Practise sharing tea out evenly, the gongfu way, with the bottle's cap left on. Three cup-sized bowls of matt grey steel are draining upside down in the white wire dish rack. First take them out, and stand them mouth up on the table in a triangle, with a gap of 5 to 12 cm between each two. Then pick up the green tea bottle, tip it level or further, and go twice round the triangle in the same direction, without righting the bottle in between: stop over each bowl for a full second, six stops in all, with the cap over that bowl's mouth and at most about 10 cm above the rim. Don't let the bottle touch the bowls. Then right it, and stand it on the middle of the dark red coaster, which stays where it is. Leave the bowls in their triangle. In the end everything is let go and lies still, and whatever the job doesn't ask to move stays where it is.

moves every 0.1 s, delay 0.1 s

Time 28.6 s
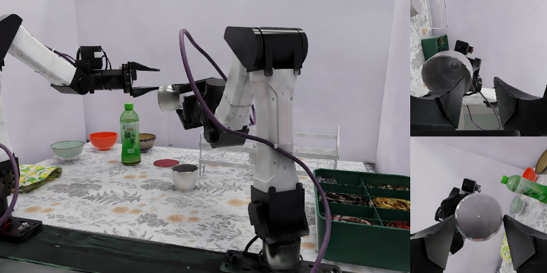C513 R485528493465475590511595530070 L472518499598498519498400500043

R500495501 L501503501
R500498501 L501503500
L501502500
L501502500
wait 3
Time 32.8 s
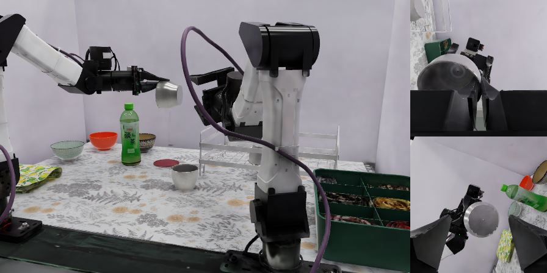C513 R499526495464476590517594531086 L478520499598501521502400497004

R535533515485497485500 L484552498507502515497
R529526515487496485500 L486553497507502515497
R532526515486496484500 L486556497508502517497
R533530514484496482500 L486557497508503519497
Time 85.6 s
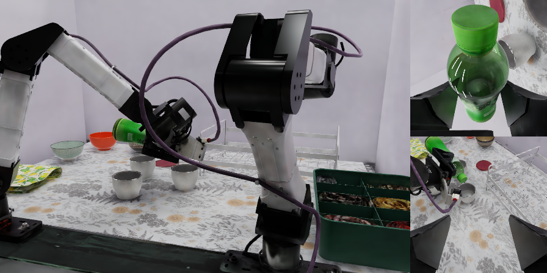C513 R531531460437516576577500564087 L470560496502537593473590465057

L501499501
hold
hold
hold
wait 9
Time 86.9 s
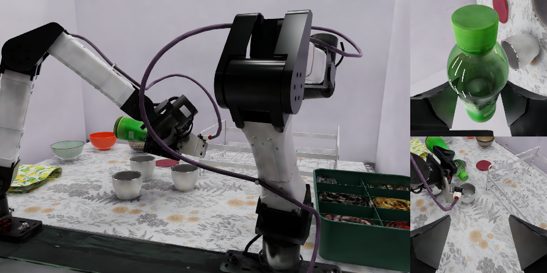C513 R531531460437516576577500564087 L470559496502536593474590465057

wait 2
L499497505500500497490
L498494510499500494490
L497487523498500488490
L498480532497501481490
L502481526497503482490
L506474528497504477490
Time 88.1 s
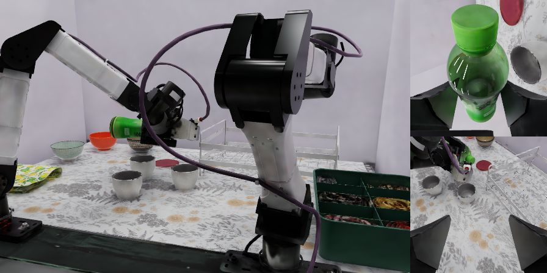C513 R531531460437516576577500564087 L463557513503542591491591459057

L522462535498507462490
L522459538499506459490
L524461536499506458490
L526462533499507457490
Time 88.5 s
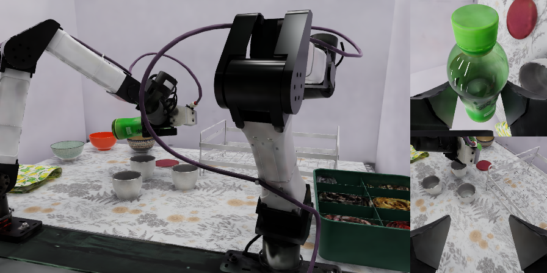C513 R531531460437516576577500564087 L463555522510544589510589455057

L529465531500507457490
L530467530500507457490
L531470529500508457490
L532472528500508457490
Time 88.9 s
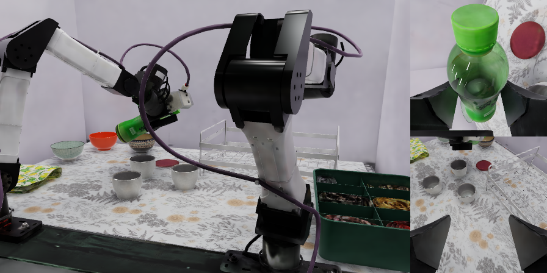C513 R531531460437516576577500564087 L462553531520544588535581452057

L532476527500508458490
L532477525500508458490
L533475522501508457490
L533472521502508457490
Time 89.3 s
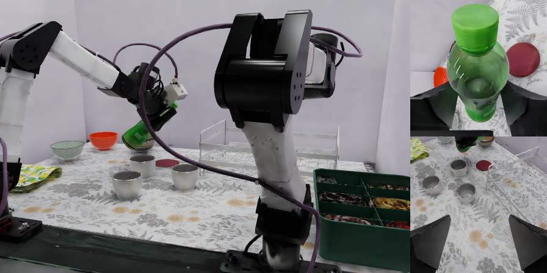C513 R531531460437516576577500564087 L463556539529542586555566449057

L532471519503508457490
L530473517502509457490
L528476513502509458490
L526480510501509459490
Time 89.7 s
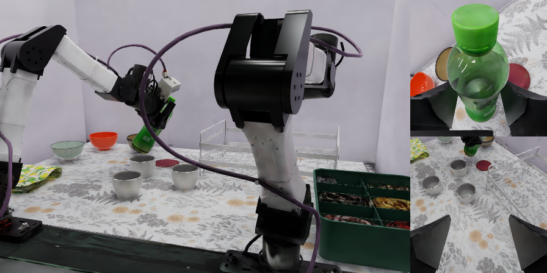C513 R531531460437516576577500564087 L465556545538535586573546449057

L525482506501509460490
L525481504501509460490
L525478502503509463490
L524475501504509465490
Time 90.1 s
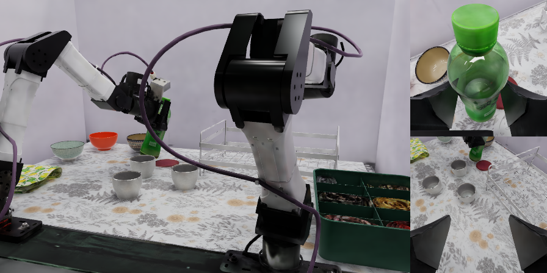C513 R531531460437516576577500564087 L465560548543528586585520451057

L524474500506510472490
L522475498507510477490
L521474497508510482490
L520476496508509485490
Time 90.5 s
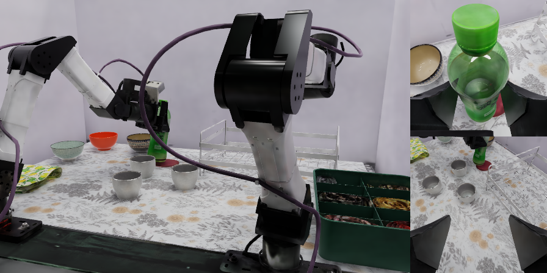C513 R531531460437516576577500564087 L466562549546523586587508451057

L519478497508509487490
L518478497508509488490
L518479496507509489490
L517478495507509489490
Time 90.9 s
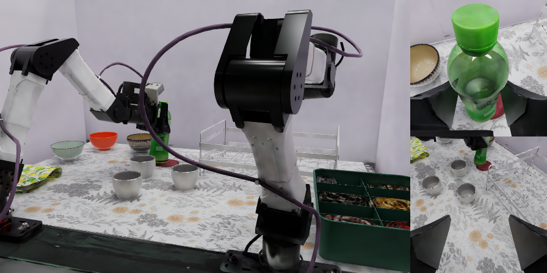C513 R531531460437516576577500564087 L467563549547521586587506451057

L517476495507509489490
L517476495507509489490
L517476496507509489490
L517476496507509489490
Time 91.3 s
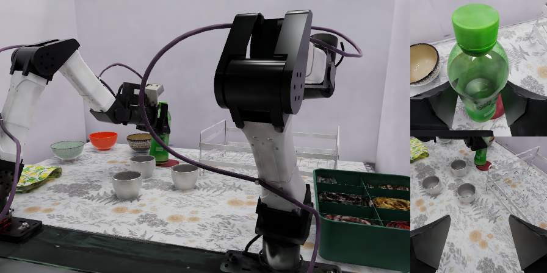C513 R531531460437516576577500564087 L467563549547521586587506451057

L517476496507509489490
L516476496507509490490
L514478497506508492490
L511481498506506494490
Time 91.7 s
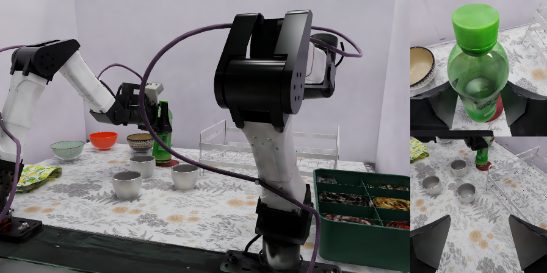C513 R531531460437516576577500564087 L469562549551517584585502448057

L507485499504504496490
L503489500503502498490
L501494500
L499496501
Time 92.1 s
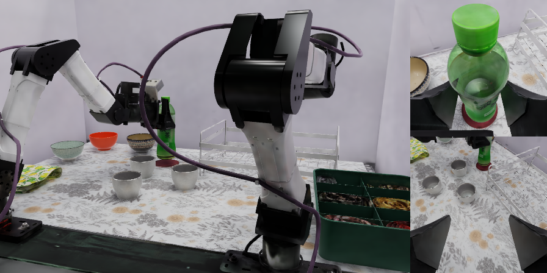C513 R531531460437516576577500564087 L472558548556512582583500444057

L498497501
L498498501
L498498501
L498498501
L498498501
L499498501
L499498501
L499498500
L500498500
L500498500
L500498500
L500498500
L500498500
L500497500
L500497500
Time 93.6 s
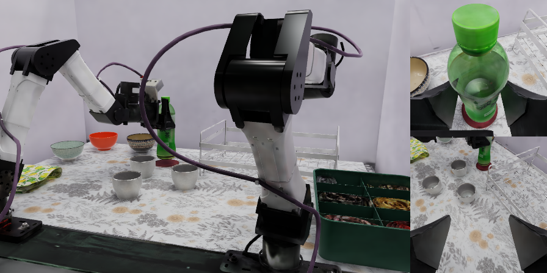C513 R531531460437516576577500564087 L471558548556512582583500444057

L500497500
L500496500
L500496500
L500498501
L500501501
L499506501
L498511501
L498515501
L498519501
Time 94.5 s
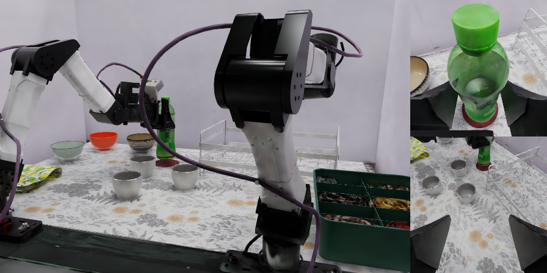C513 R531531460437516576577500564087 L471558548556512582583500444057

L499523500
L499529499
L499531499
L499533499
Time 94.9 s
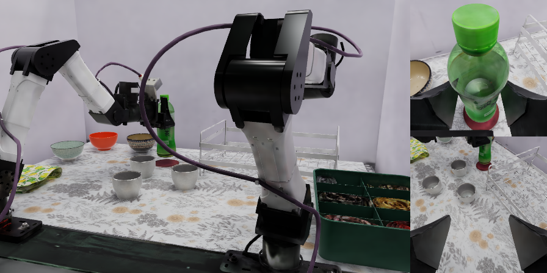C513 R531531460437516576577500564087 L471557549555508583583500444057

L499531499497500502490
L499528499
L499527499
L499527499
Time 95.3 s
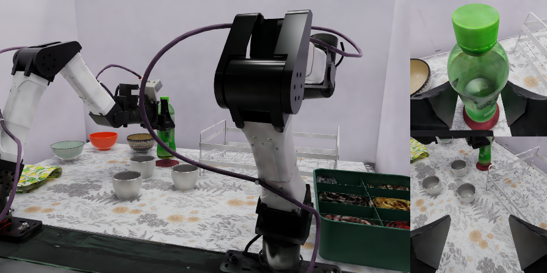C513 R531531460437516576577500564087 L471558549555508583583500444057

L499526498497500502530
L499518499498500501530
L500505500500500500528
L499511498497500502500
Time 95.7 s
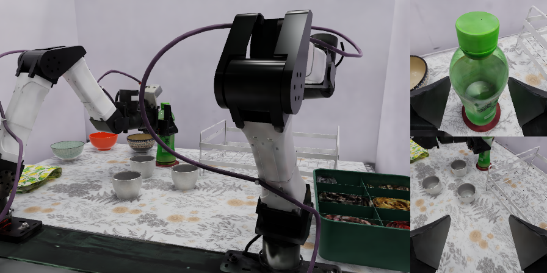C513 R531531460437516576577500564087 L471560549556505583583500444086

L498517497495500504500
L498519497494500504500
L498518497494500504500
L496514494495500503500
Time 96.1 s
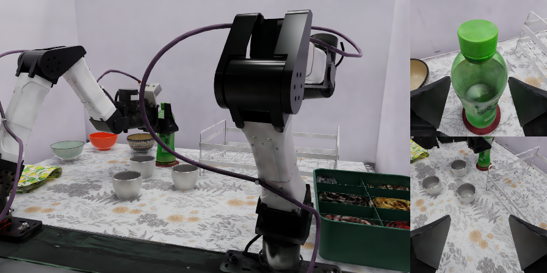C513 R531531460437516576577500564087 L471561549556506583583501444086

L494509491496500502500
L488498482497500501500
L484485476
L487474481
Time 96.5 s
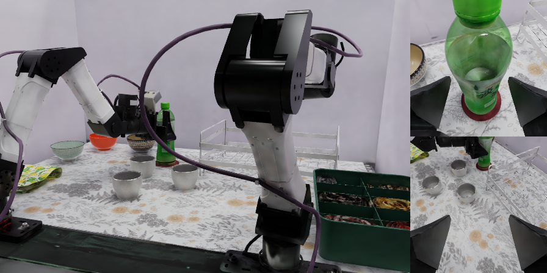C513 R531531460437516576577500564087 L468570544555517582583500444086

L488462483505500496500
L490463485506500496500
L488474482504500497500
L490475485504500497500
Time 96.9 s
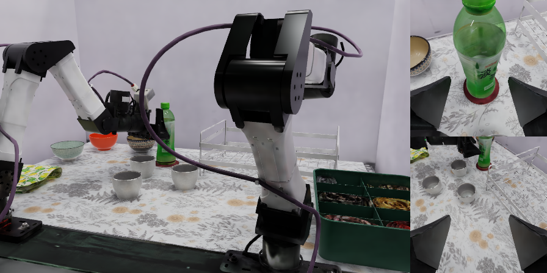C513 R531531460437516576577500564087 L464565539555515582583500444086

L492473489504500497500
L495474493505500497500
L496476493504500497500
L496479493504500497500
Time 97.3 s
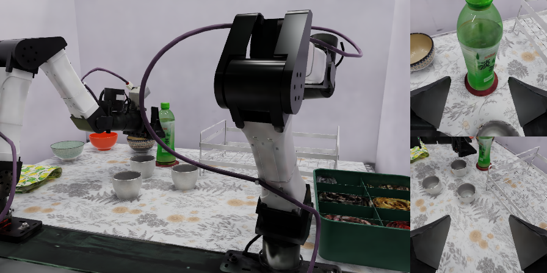C513 R531531460437516576577500564087 L462563535555515582583501445086

L495481492504500497500
L495479492504500497500
L495477492504500497500
L497476495505500497500
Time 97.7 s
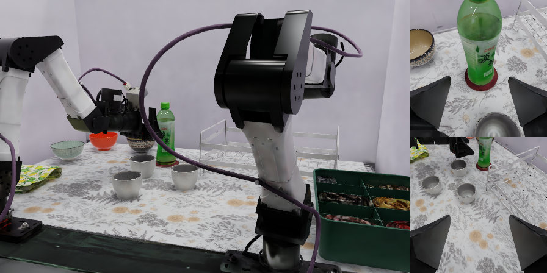C513 R531531460437516576577500564087 L460564533555516582583501445086

L499478497505500497500
L500481499504500497500
L500483499503500497500
L500483500504500497500
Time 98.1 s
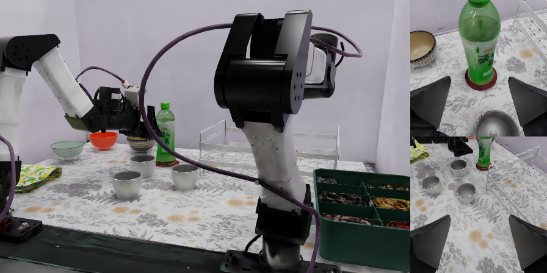C513 R531531460437516576577500564087 L459562532555515582583501445086

L500483500504500497500
L500484500503500497500
L500486500503500498500
L501491500
L501496501
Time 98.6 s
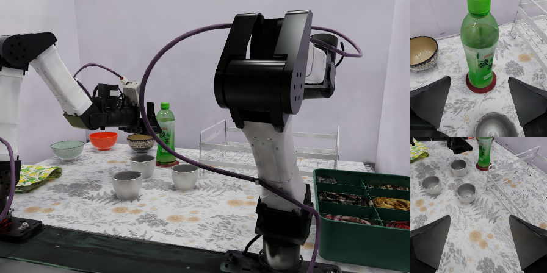C513 R531531460437516576577500564087 L459558532555512583583501445086

hold
hold
hold
hold
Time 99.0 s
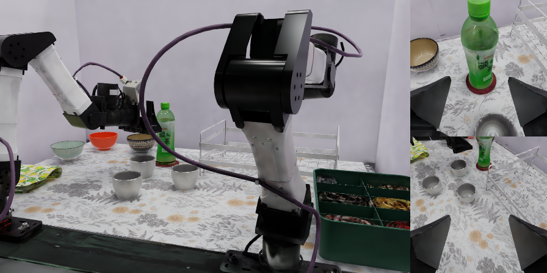C513 R531531460437516576577500564087 L459558532555511583583501445086

hold
hold
hold
hold
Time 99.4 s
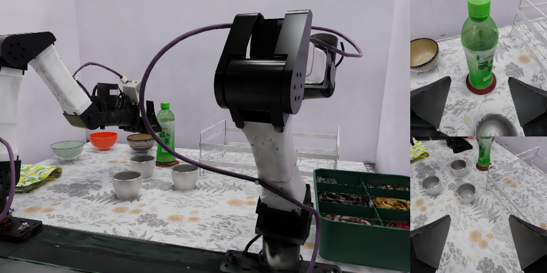C513 R531531460437516576577500564087 L459557532555511583583501445086

hold
hold
hold
hold
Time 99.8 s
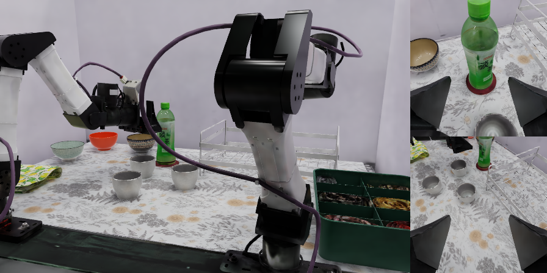C513 R531531460437516576577500564087 L459557532555511583583501445086

done
